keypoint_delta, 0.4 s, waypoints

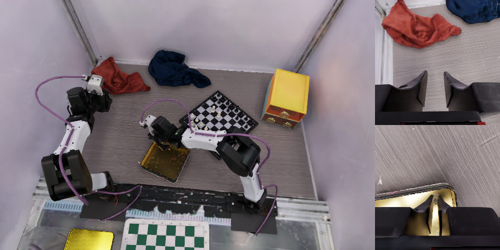R -117 954 444, -53 77 36, 56 -1 83, 10. L -348 826 598, 20 41 89, 97 0 -23, 32. Camera 991, 1 87 49, 100 -1 0

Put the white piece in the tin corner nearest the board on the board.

R504443497512505507502506490 L500500500496500501505500499
